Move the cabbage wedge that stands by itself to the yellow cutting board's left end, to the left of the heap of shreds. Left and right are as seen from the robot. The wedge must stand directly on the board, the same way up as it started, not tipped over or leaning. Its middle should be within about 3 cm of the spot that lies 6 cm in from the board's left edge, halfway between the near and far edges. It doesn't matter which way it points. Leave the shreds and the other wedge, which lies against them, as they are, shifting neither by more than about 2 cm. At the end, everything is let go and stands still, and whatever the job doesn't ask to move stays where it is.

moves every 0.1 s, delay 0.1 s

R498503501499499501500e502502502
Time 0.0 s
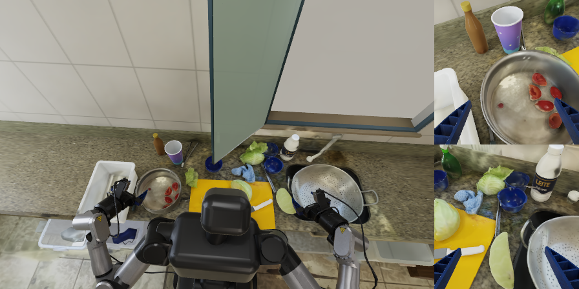C557 R605761343474558578595499532103e600727229 L402764354536556575589502455102e398761253

R492511504497497503500e509508509
R484520508493495506500e517516519
R477528511489492507500e523521529
R474532514487490506500e527523539
R475533515484490504500e528521546
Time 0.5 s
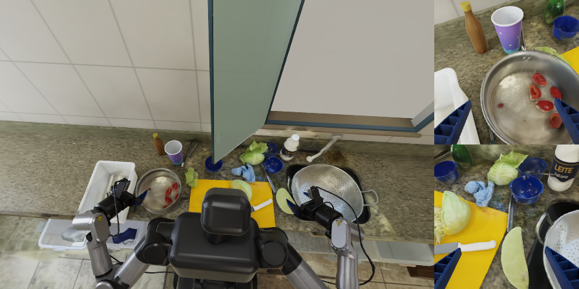C557 R599771345464565567592511538103e606732238 L402764354536556575589502455102e398761253

R479532514482491500500e526517552
R487528513482493495500e523511553
R495523512483495492500e519504551
R504517512485497490500e515499547
R509511510488499489500e510495540
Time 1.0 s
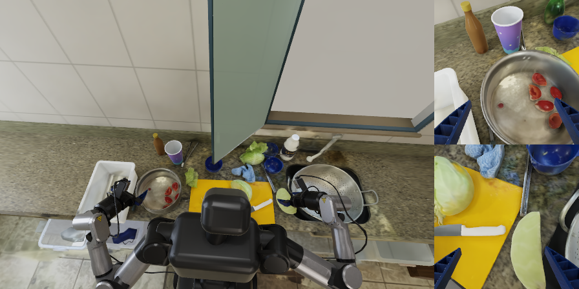C557 R593787351462584539589521542103e618738261 L402764354536556575589502455102e398761253

R510505508492500491500e507494529
R507501505495500494500e504496518
R504500503498500497500e502498508
hold
hold
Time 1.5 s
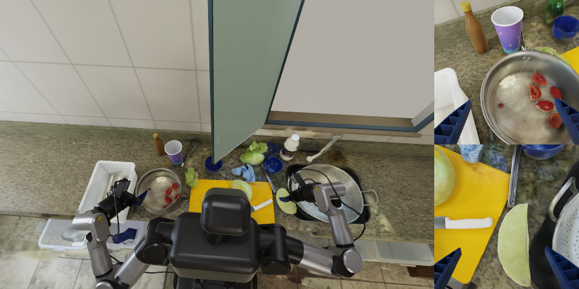C557 R597789353472592529591515540103e622736272 L402764354536556575589502455102e398761253

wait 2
R501506500498500496500
R501512500497500492500
R499512499497499492500e505474506
R498512499496499492490e506466508
R502516495494499491490
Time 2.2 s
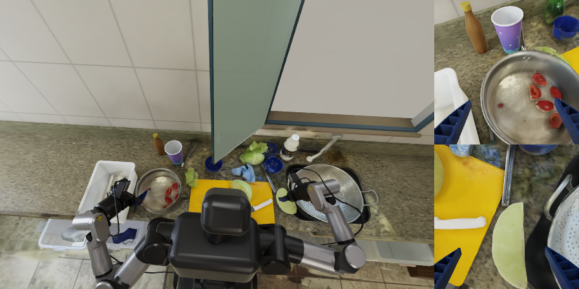C557 R597793354482595525592507539099e623729275 L402764354536556575589502455102e398761253

R501517496494499491494
R499511498496499494500e501471513
R499510499497498496490e500468514
R502515496495499496490
R501517496495500495494
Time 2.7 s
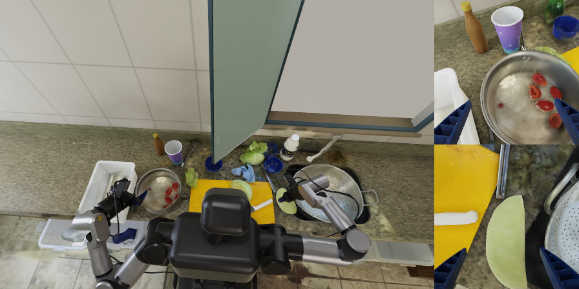C557 R598800353491598518592501540087e624717281 L402764354536556575589502455102e398761253

R501514499496500495500
R499509500497499497500
R498510501497500499500
R498513501497500499500
R497515501e499512509
